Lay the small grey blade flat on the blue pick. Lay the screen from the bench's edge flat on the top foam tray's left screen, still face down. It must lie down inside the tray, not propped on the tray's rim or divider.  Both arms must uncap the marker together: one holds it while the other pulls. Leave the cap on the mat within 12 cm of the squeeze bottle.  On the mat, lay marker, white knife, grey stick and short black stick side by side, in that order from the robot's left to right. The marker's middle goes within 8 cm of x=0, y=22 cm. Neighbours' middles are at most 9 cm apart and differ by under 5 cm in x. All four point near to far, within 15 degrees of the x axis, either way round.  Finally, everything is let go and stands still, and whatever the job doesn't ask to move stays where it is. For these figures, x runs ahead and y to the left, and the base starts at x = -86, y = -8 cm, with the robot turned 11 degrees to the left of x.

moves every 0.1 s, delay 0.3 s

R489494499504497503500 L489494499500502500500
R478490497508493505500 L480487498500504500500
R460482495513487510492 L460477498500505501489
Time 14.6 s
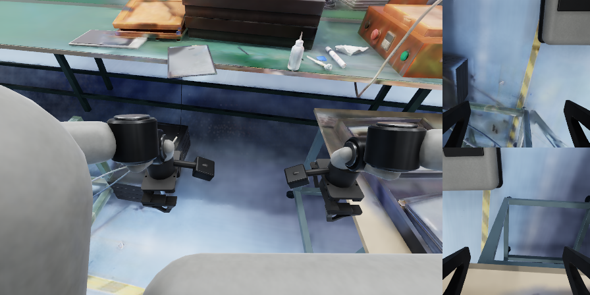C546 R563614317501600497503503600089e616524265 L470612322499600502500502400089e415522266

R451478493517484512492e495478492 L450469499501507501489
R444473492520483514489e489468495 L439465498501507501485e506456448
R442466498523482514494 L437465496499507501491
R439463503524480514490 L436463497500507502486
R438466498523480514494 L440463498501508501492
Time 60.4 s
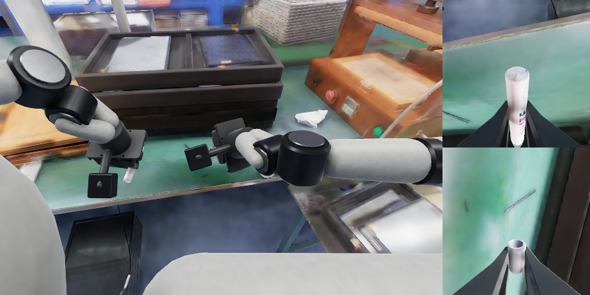C546 R499599343461577550471438573014e596549292 L448603335498598522400499494015e415513258

R513506501477510487490 L504520501
R513506502478510487490 L503515502
R511511500479509488490 L502506503501500500514
R509511502482508489490 L502501504501500500513
R504517500490504494490 L501501503501500500512
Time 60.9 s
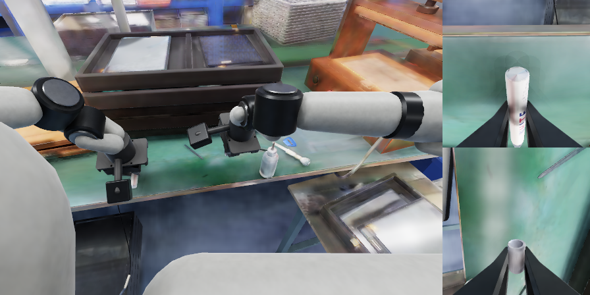C546 R508605344490598515478483596014e587542300 L446614336497598520401500483015e415517262

R499521499497500498490 L501499503
R497522495 L501499503
R497518497 L501499503
R497507501501499500514 L501499502
R497502500501499500514 L501499501
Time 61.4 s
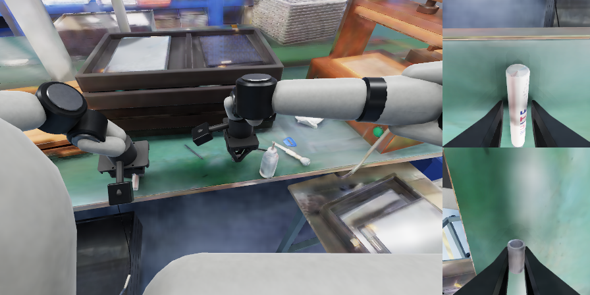C546 R511613344500600499485501599014e580540304 L447614337496598520401500483027e415518263

R497501499500499500513
R498501499
hold
hold
hold
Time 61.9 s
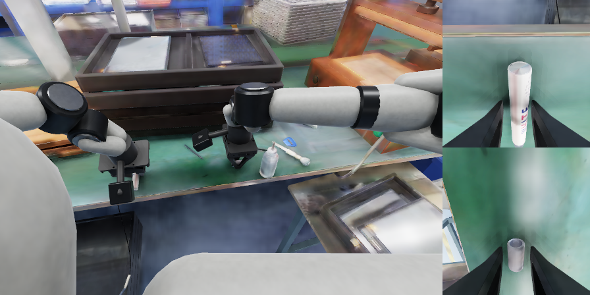C546 R511614345500600499486501599027e580542304 L447614337497598521401500483027e415518263

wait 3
R500487500
R500474500
R504456493 L501487498
R508444487501499500500 L501476496
R517446472501498499500 L515469499499497500500
R524452460501497498500 L527469504499494500500
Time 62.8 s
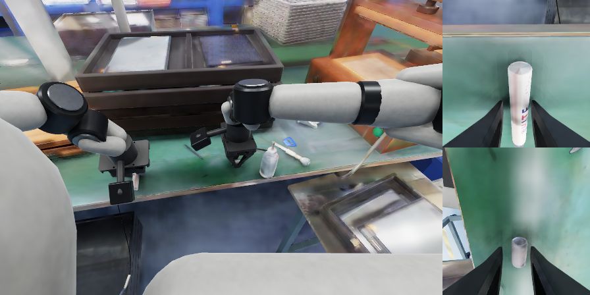C546 R510608343500600498483502599027e582537302 L447614337497598521401500483027e415517263

R533462458501497498505 L548477513498493499500
R540469465501497497505 L561484521498491498500
R550480473500498497505e538464451 L568489521498491498500
R555486479500497498500e538464440 L568489519497491498500
R564493487502498498500 L568488519497491498505
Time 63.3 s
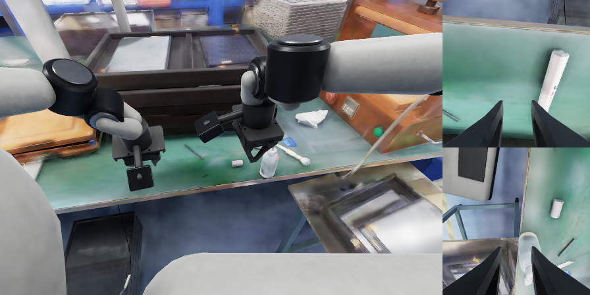C546 R521586325502600501476500597030e594520290 L463605340496599516404501471027e418517268

R568497492502498498500 L568489519497491498505
R572503494501498498505 L566490518497491498500
R573504495502498498505e511482424 L567489518497491498500
R573505494501499498505e502485430 L568491516496491498500
R574501498503499497500 L568491516496491497500
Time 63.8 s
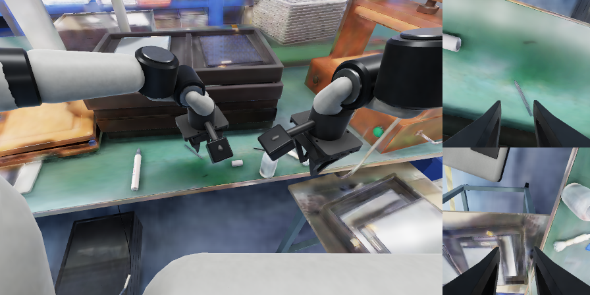C546 R550585317504600501466501594034e608509261 L495600349496599512411502454031e429524289

R569498501504498497500 L569491515496491497500
R564503494501498498500 L567492514495491497500
R549503495 L565494509495491497505e559500522
R536503496501500499500 L563496507496492497505e560496515
R517501498 L551503498499495499500
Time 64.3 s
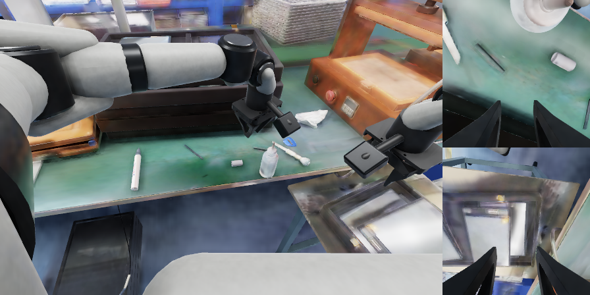C546 R583588314508600502459501591038e610505235 L527598359497600505422501438031e451532305

R506499498 L542511488499497499500
R502498499 L524516482
R502498499 L510519483
R502498499 L502510491e501497499
R502498499 L500502497e501494499
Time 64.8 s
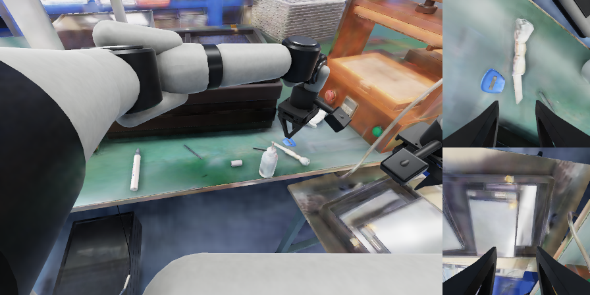C546 R591589313508600503458501591038e609505229 L550602356500600501428500430035e471534311

L499496501
L500495501
L500496500
L500496500
L500497500
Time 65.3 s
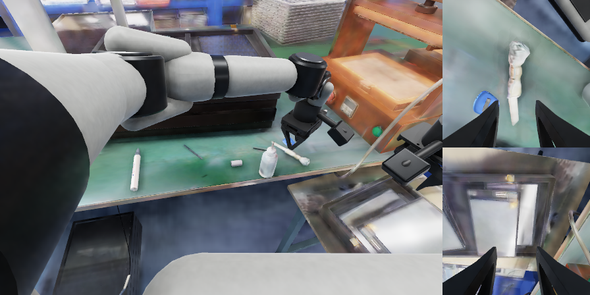C546 R592589313509600503459501591038e609505229 L550606354499600501429500430035e472535311

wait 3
L501507500499503499500
L501514501500507499500
L501518501500506500500
L500518500500504501500
L501517498
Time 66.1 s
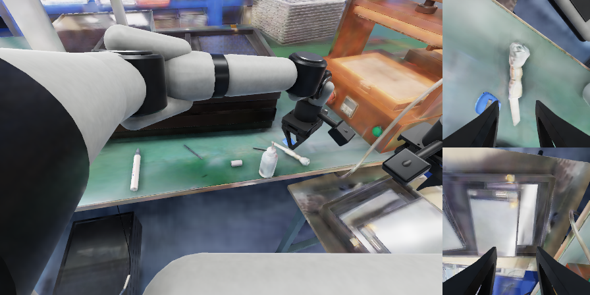C546 R592589313509600503459501591038e609505229 L550607354501600500426501433035e472535311

L502514497
L501511498
L500509498
L501505498500501500466
L501503499500501500466e503497500
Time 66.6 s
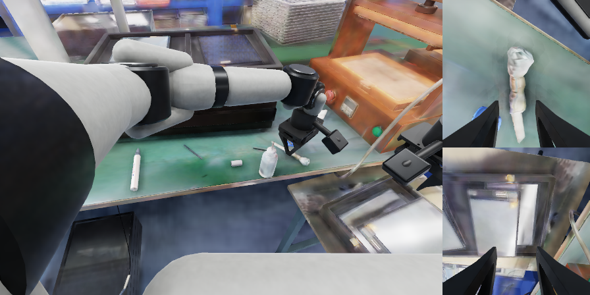C546 R592589313509600503459501591038e609505229 L550613355500600500424500435035e473538311

L501502499500501500480e503496500
L499505498
L498505497
L499504497
L499504496
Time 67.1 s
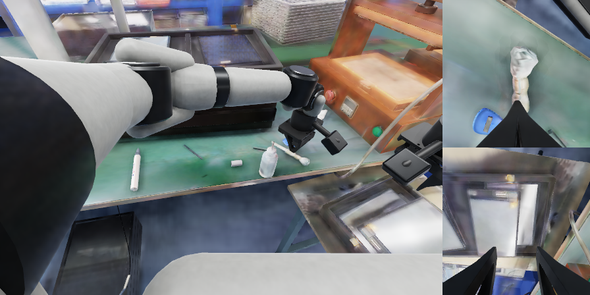C546 R592589313509600503459501591038e609505229 L550613355501600501424501435000e473537311

L499493497
L499481497
L499473498
L499469503
L498478505
L499488504
L499493502
L499494502
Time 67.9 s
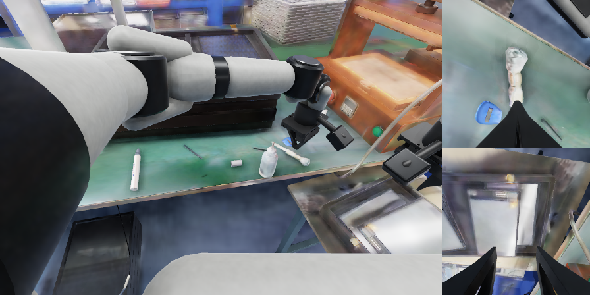C546 R592589313509600503459501591038e609505229 L551607353500600500422500437000e473535311

L500494502
L500494501
L500495502
L500496502
L500497501
L500498501
hold
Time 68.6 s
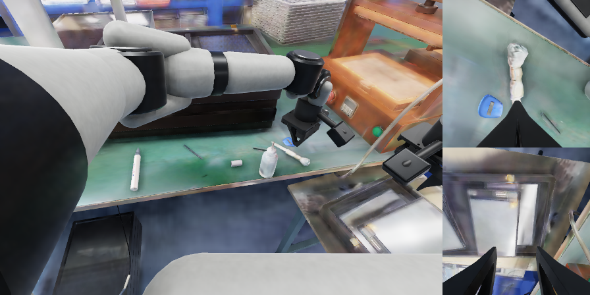C546 R592589313509600503459501591038e609505229 L550605354500600500423500436000e472534311

hold
L500507500500501500526
L500514500500502500526
L500518499500502501530
L501520498500502501513
L504517497500503500507
L504515498
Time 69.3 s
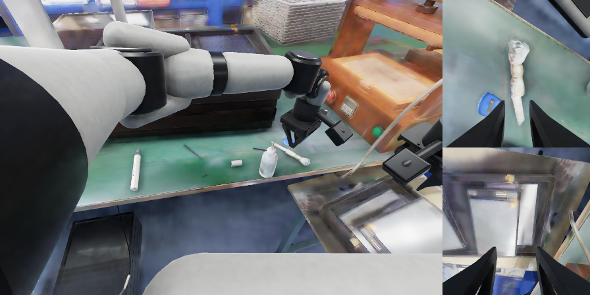C546 R592589313509600503459501591038e609505229 L549608355500600500423500436030e472535311

L502513498
L502510498
L503506498501502500465
L503504498501502500465
L503503498501501500479
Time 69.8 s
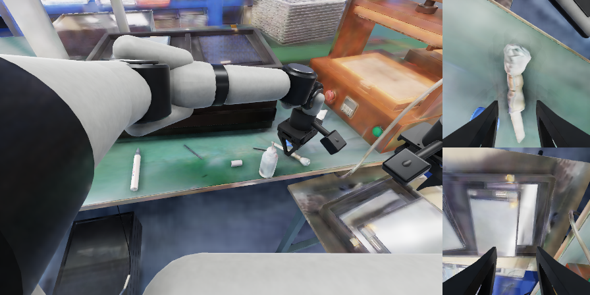C546 R592589313509600503459501591038e609505229 L549613355500600499423499436036e473537311

L502503497
L502504497
L501504498
L501503498
L501491497
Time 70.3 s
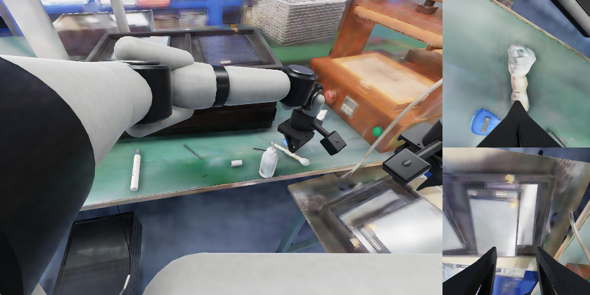C546 R592589313509600503459501591038e609505229 L550613355500600500423500437000e473538311

L501480497
L500473499
L498470503
L497479505
L498490503e500490499
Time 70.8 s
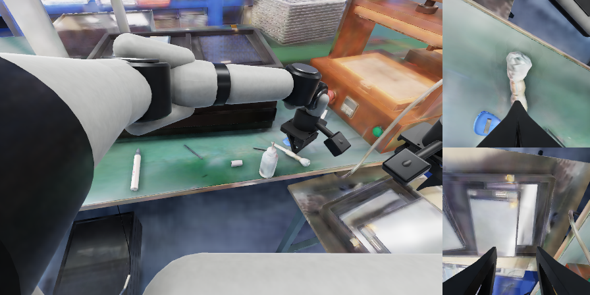C546 R592589313509600503459501591038e609505229 L551609353500600500421500439000e473536311

L498496502e500493499
L498496503
L499496503
L499496502
L499497502
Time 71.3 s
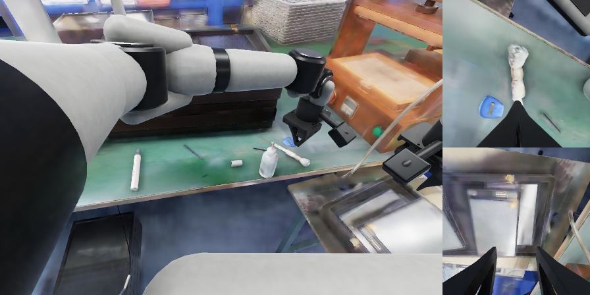C546 R592589313509600503459501591038e609505229 L551605353500600500421500438000e473532310

L499498502
L500498501
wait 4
L500507500500500500526
L499515499500500500526
L499519498500501500531
L500520496499501500514
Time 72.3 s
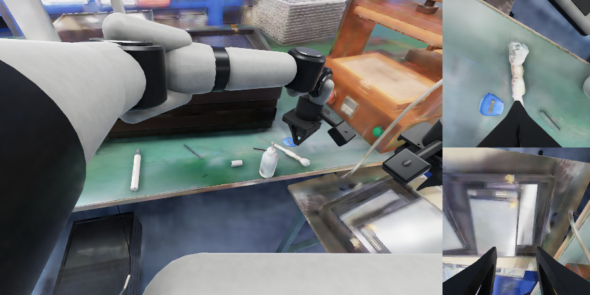C546 R592589313509600503459501591038e609505229 L550604354500600501422501437006e473532310

L502515498500501500506
L503514497
L504511496
L503508497
L503504497500501500465
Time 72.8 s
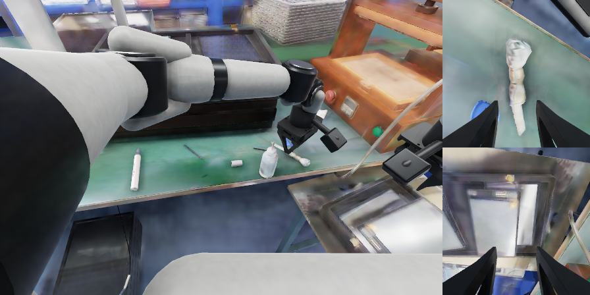C546 R592589313509600503459501591038e609505229 L549612354501600500423501437036e473535311

L503502497500502500465
L503502497500501501479
L502502496
L502502496
L502502496
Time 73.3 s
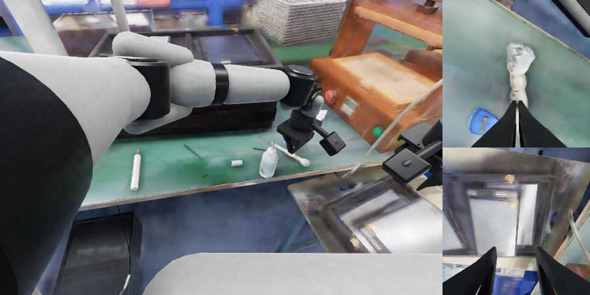C546 R592589313509600503459501591038e609505229 L550613355501600501423501437000e473536311

L501502496
L501490496
L500479497
L499471500
L498468507
